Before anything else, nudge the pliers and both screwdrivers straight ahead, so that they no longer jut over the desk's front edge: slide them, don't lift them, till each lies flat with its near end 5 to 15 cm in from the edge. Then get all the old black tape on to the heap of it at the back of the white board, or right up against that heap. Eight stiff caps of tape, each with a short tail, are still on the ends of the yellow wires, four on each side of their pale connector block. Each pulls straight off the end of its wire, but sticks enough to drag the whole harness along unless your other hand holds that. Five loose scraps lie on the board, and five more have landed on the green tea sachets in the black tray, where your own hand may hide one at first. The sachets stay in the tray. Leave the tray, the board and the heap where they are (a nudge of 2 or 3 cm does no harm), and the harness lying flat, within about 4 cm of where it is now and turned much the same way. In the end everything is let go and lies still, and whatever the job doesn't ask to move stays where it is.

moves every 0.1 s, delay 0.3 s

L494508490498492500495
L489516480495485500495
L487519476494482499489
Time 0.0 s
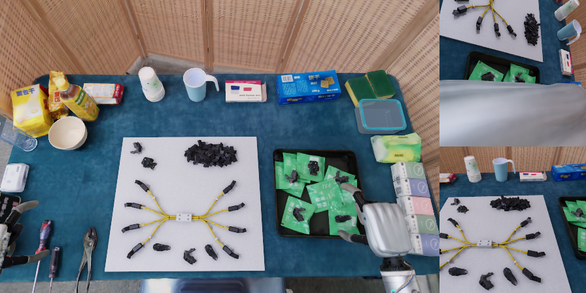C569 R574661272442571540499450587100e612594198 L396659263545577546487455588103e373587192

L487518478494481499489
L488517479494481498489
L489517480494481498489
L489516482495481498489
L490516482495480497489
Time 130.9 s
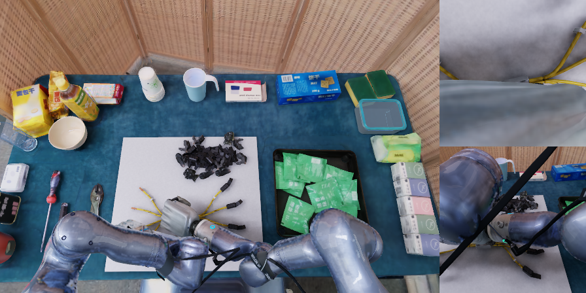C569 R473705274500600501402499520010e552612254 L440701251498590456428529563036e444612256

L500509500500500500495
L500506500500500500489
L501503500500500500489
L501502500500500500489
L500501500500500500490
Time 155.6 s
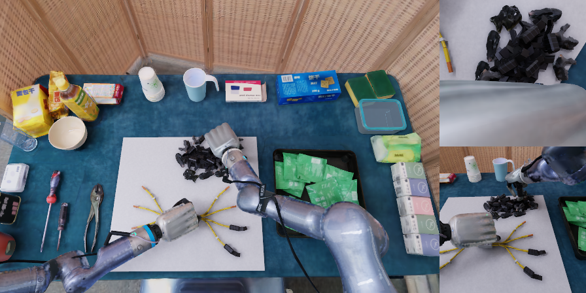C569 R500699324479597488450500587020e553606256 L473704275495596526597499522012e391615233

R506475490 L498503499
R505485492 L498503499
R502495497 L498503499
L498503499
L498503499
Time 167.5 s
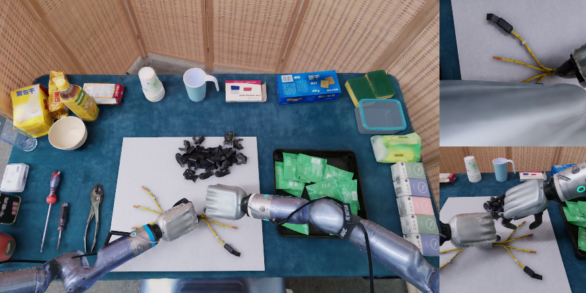C569 R504692277504598482400504501036e590613236 L473704275495596526597499523012e391615233

R502504481503482502500 L498503499
R502505480502482502500 L498503499
R502505481502481503500 L498503499
R502505481502481503500 L498503499
R502506480502482503500 L498503499
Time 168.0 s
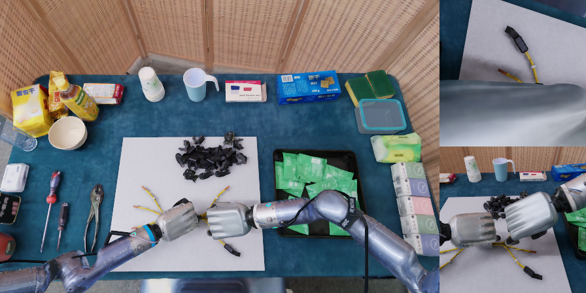C569 R505694267506599491405503468036e589618234 L473704275495596526597499523012e391615233

R502507479502482503500 L498503499
R503509478502482502500 L498503499
R503514481502482502500 L498503499
R503519484502481503500 L498503499
R502520491500489501500 L498503499
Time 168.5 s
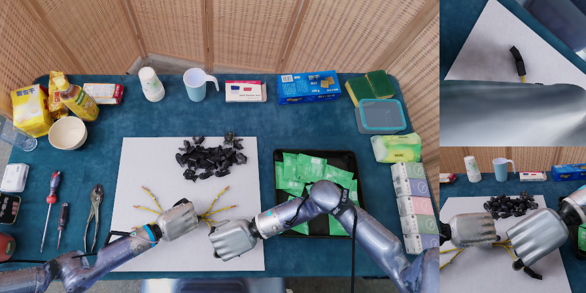C569 R506696258503600497420501441036e584621237 L473704275495596526597499523012e391615233

R502518495498497499500 L498503499
R501515499 L498503499
R501512499 L498503499
R501509499500500500495 L498503499
R501507499500500500495 L498503499
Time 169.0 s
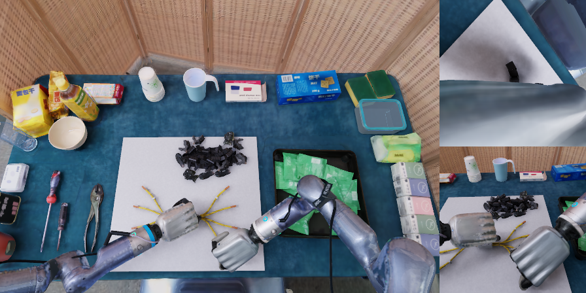C569 R507704252499600500435500424036e574625240 L473704275495596526597499523012e391615233

R501505499500500500489 L498503499
R500503499500500499489 L498503499
R500502499500500499489 L498503499
R501502500501499500490 L498503499
R507501495501499500492 L498503499
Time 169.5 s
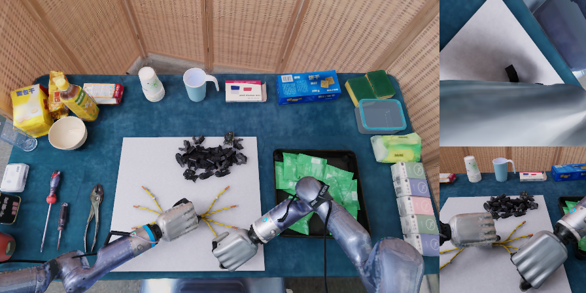C569 R507708252499600500435499424025e572627240 L473704275495596526597499523012e391615233

R513501490500500499494 L498503499
R519499486500500499495 L498503499
R520498485500500500495 L498503499
R514488490500500500495 L498503499
R506480495500500500505 L498503499
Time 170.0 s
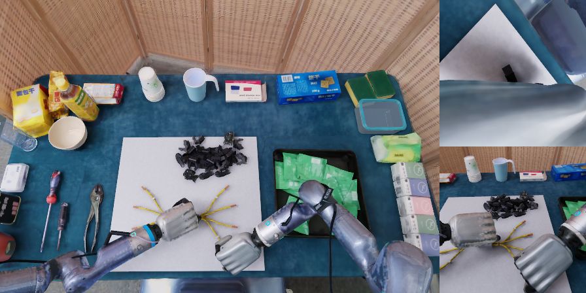C569 R510708250500600500435500424012e576627238 L473704275496596526597498523012e391615233

R502475499 L498503499
R501475500 L498503499
R500485501 L498503499
R500495501 L498503499
L498503499
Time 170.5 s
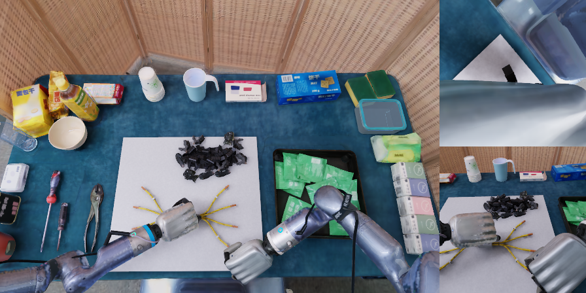C569 R515700246501600499435500424012e585623235 L473704275496596526597498523012e391615233

L498503499
L498503498
L498503499
L498503499
L498503499
R494497513501503501500 L497489499
R489494527502507502500 L496475500
R485493534502511503500 L492467508498494499500
R485494533502511502500 L486468513496488498500
R491497520502507501500 L490481509496491498500
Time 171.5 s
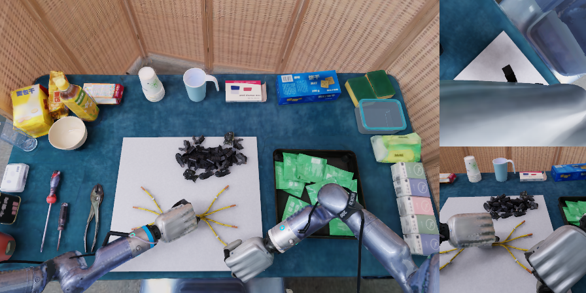C569 R514697247500600500434500425012e587621235 L472704274494597525598500522012e390614233

R490497521502507502500 L487484512496490498516
R488497527502510502500 L481481516494486497516
R490497522501508502500 L486484515497490498509
R490498522502508502500 L485487514497490498516
R488498528503511502500 L481486516495487496516
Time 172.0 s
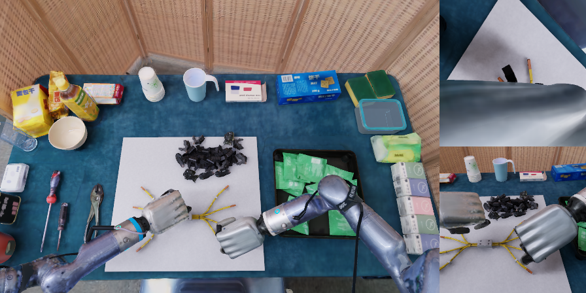C569 R508694263496600505422500438012e584621236 L465691278493598516593501538017e386603232

R490498521502509501500 L485489515497490497509
R490499520502508501500 L484489515498490498514
R487499527503510502500 L478486517496486496514
R490499521502508502500 L484487516498490497509
R490499521502509502500 L484489515498491498500e499486499
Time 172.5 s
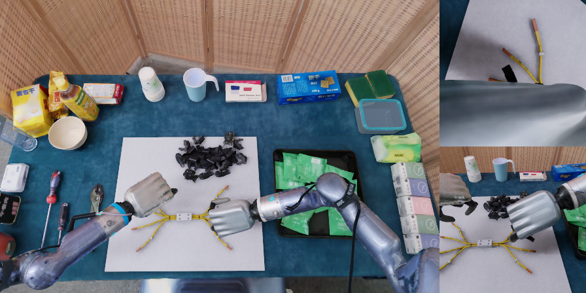C569 R503693275495599510413501451012e583622237 L457685285495600507584500555035e384595232

R487500527502511501500 L478487518496489496500
R490499520502508501500 L483488516499492498500
R490499521502508501500 L493495506
R488500528503511501500 L502498500
R490500521502508501500 L502498502
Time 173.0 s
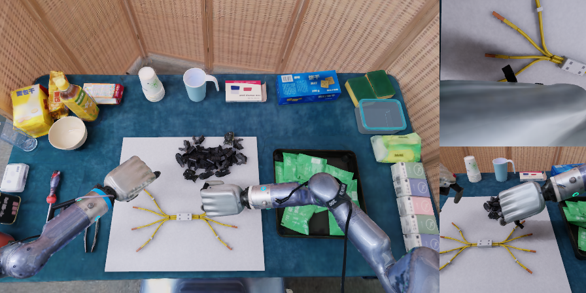C569 R498693287495599515406500466012e580625237 L446680293500600500571500570043e383588230

R491502520502508501500 L501498502
R488503528503510500500 L501497502
R490501520502507500500 L501498502
R490502520502507500500
R489505528503510500500
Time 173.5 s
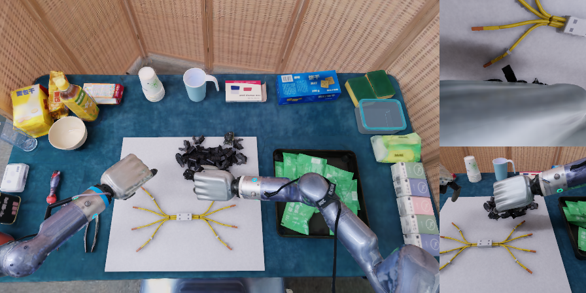C569 R493693299496598520402500482012e576627238 L446679293500600500571500571043e383587230

R490503520502507501500
R491506518501505500500
R490509525502507500500
R490512518501505501500
R495515508
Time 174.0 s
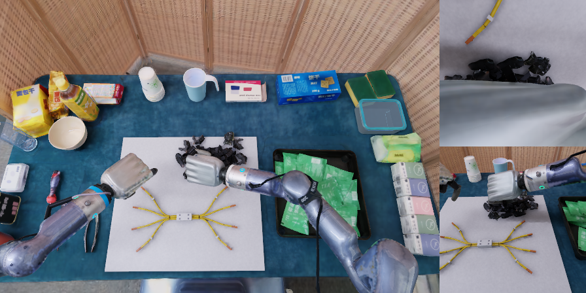C569 R488694311499597525400500495012e568629240 L446679293500600500571500571043e383587230

R498510502498500500519
R498503499499500500519
R499499499500500500511
hold
R500492499500500500520
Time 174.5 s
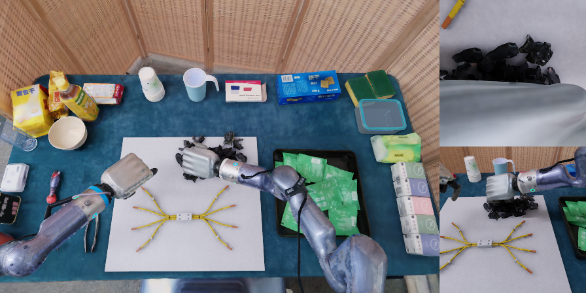C569 R485698317500596526400500500016e558631242 L446679293500600500571500571043e383587230

R500486499500500500519
R500488500501499500511
R503492500e510491504
R505492499e511491504
R506493500
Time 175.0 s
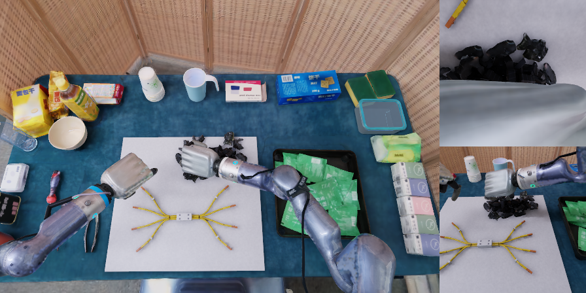C569 R485695317499597526400499501035e560630242 L446679293500600500571500571043e383587230

R504494499
R503495499
R503495499
R503495499
R503495499
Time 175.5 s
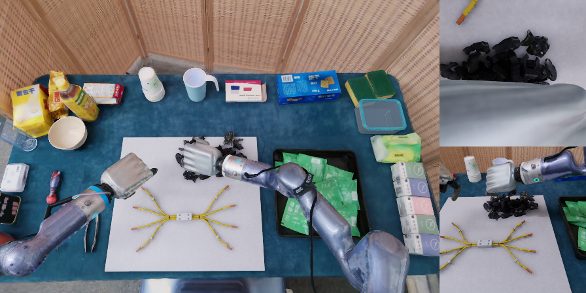C569 R487691317499596526400499500036e565627244 L446679293500600500571500571044e383587230

R502498500
hold
hold
hold
hold
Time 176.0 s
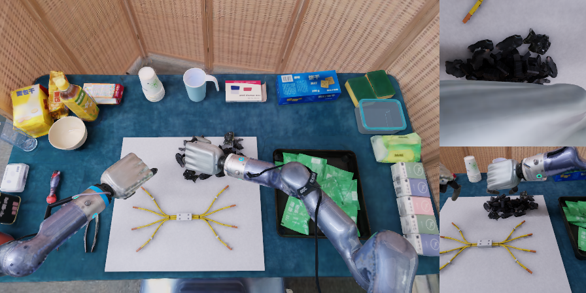C569 R488688317499596526400499500036e568625244 L446679293500600500571500571044e383587230

R509501503497508499512
R519502507494515498512
R524502511494518498514
R522502510494518498511
R520502508494518499513
R518502508494517499511
R518504508493518500513
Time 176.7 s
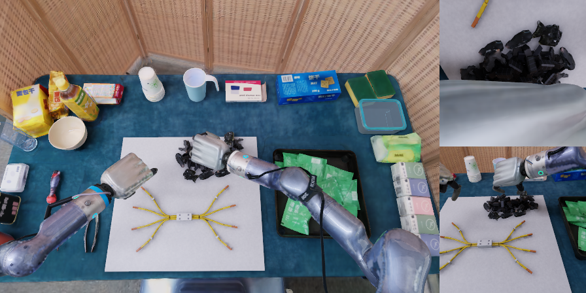C569 R495690320505599516402501521049e571621245 L446679293500600500571500571044e383587230

R518504508494518500510
R519504508494518500513
R519504507493518501510
R519504508494518502513
R518505508494518502510
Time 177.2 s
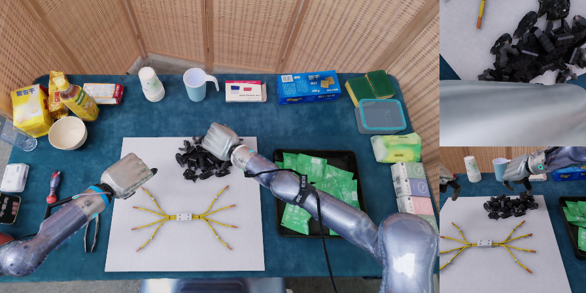C569 R505691324507600501415505552065e570611250 L446679293500600500571500571044e383587230

R519505508494519503508
R520504509495519503505
R521506509495519503500
R520508509495518504500e485493505
R518515508495515504500e486503502
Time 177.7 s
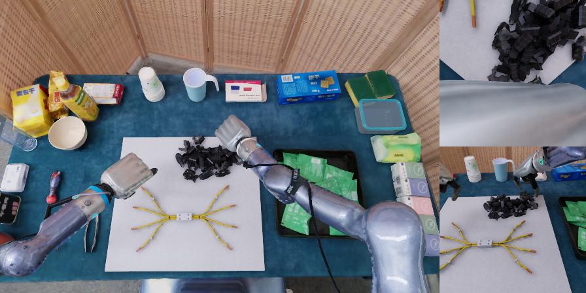C569 R512693327501599489433509574077e565604254 L446679293500600500571500571044e383587230

R518521507497511501500
R509523502498507502500
R503522500
R499512496
R498504491
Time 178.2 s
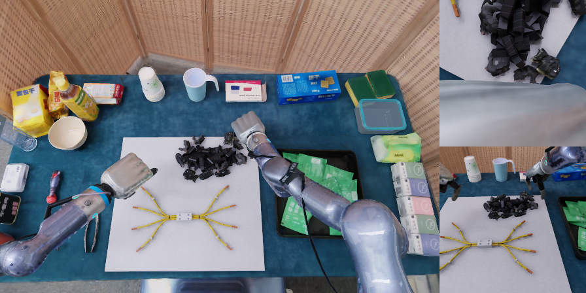C569 R522700332490598482457512589078e559605255 L446679293500600500571500571044e383587230

R497500491
R498499492
R499499495
hold
R501498502
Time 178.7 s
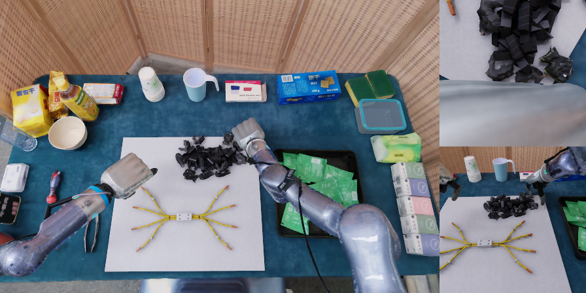C569 R522705329490598482458512590078e559609254 L446679293500600500571500571044e383587230

R502496505
R502489504
R503482501
R502477499
R502474499
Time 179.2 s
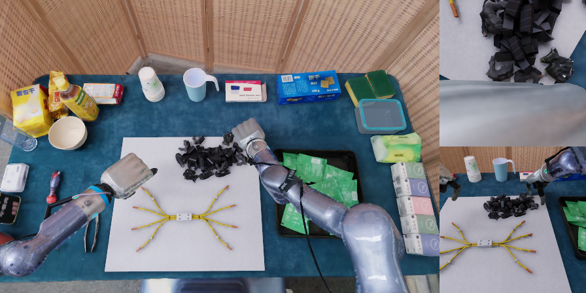C569 R522703329489598482458512590078e560608254 L446679293500600500571500571044e383587230

R502484499
R501495500
R500501498
hold
hold
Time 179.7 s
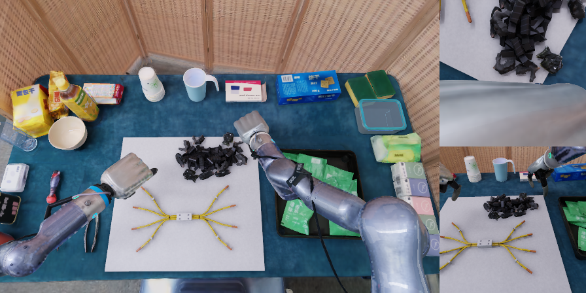C569 R523693329489598482458512590078e563598255 L446679293500600500571500571044e383587230

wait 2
R503491493
R506481487
R512479480502497499500
R514483474504493498500
R515488469505491498495
R514489469506490498495
R509493481503494499492
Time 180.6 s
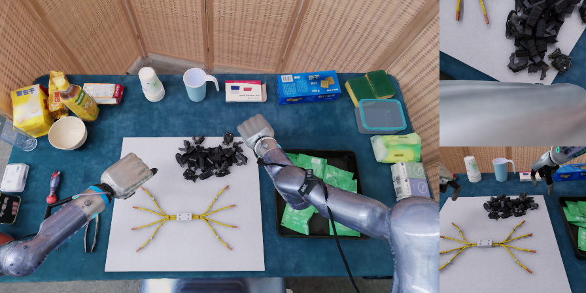C569 R527688322491598483455511589078e570593254 L446679293500600500571500571044e383587230

R508493481503494500489
R511490476506491499489
R510495481503494499492
R508494484503495499489
R508492483504493499490
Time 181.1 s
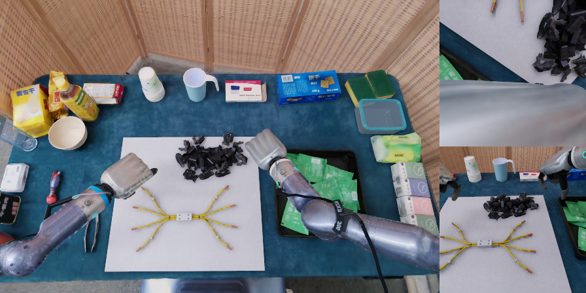C569 R533684309497599490442506581068e585592246 L446679293500600500571500571044e383587230

R509494480504494499500
R505496490503497500500
R504497492502497500500
R504495492502497500500e507495492
R504496490e507495492
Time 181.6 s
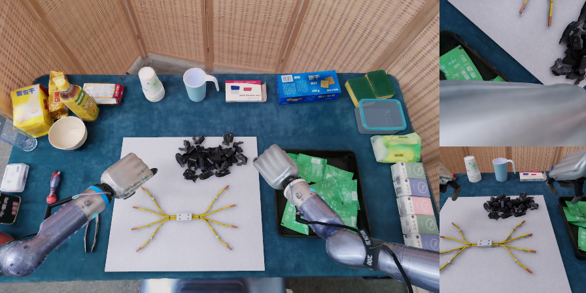C569 R537681300500600496434503575052e595592237 L446679293500600500571500571044e383587230

R504497492501498500500
R504498494501498500500
R503497495
R502497495501498500500
R502497495
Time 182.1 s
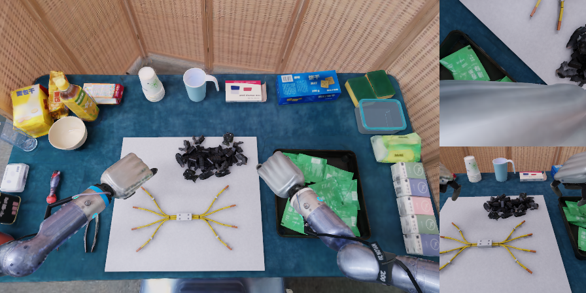C569 R539680295500600498431501573052e599592232 L446679293500600500571500571044e383587230

R502498496501499500500
R500498498
hold
R500498501
R500498502
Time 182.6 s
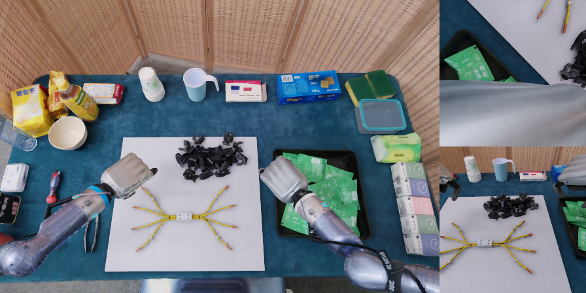C569 R541679293500600499430501571052e601592229 L446679293500600500571500571044e383587230

R500499502
hold
hold
hold
hold
hold
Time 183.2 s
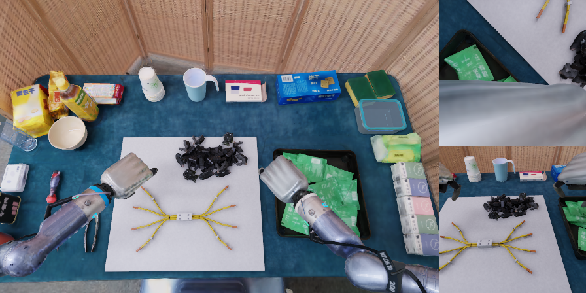C569 R541679293500600500429500571052e601592229 L446679293500600500571500571044e383587230

hold
hold
hold
hold
hold
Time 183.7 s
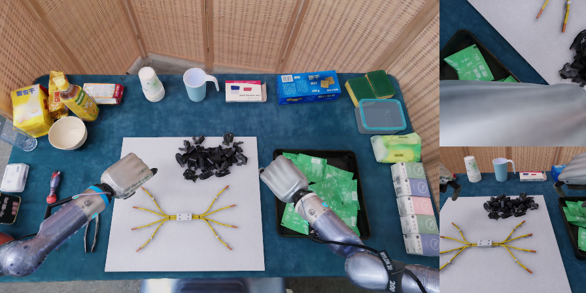C569 R541679293500600500429500571052e601592229 L446679293500600500571500571044e383587230

hold
hold
hold
hold
hold
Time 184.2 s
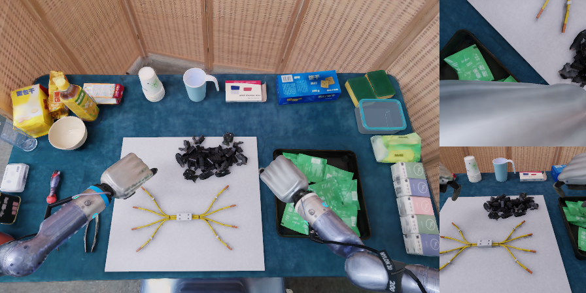C569 R541679293500600500429500571052e601592229 L446679293500600500571500571044e383587230

done
